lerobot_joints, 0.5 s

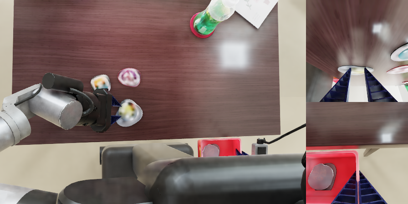R joints 61 -22 18 -114 6 13 -73, 19 -259 -31, 52 1 -85, 1 -100 0, 5. L joints -17 70 -62 -110 85 31 -19, 165 164 13, -3 -53 -85, 100 -6 0, 31. Camera 143 212 865, 6 -18 -98, -2 -98 18
{"right_j1.pos": 61.1, "right_j2.pos": -22.0, "right_j3.pos": 17.6, "right_j4.pos": -114.4, "right_j5.pos": 6.4, "right_j6.pos": 12.7, "right_j7.pos": -73.3, "right_grip.pos": 4, "left_j1.pos": -16.7, "left_j2.pos": 70.4, "left_j3.pos": -62.2, "left_j4.pos": -109.9, "left_j5.pos": 84.9, "left_j6.pos": 30.5, "left_j7.pos": -19.0, "left_grip.pos": 30}

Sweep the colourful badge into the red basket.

{"right_j1.pos": 61.1, "right_j2.pos": -22.0, "right_j3.pos": 17.6, "right_j4.pos": -114.4, "right_j5.pos": 6.4, "right_j6.pos": 12.7, "right_j7.pos": -73.3, "right_grip.pos": 0, "left_j1.pos": -19.1, "left_j2.pos": 66.3, "left_j3.pos": -63.5, "left_j4.pos": -111.6, "left_j5.pos": 75.9, "left_j6.pos": 33.2, "left_j7.pos": -28.4, "left_grip.pos": 30}
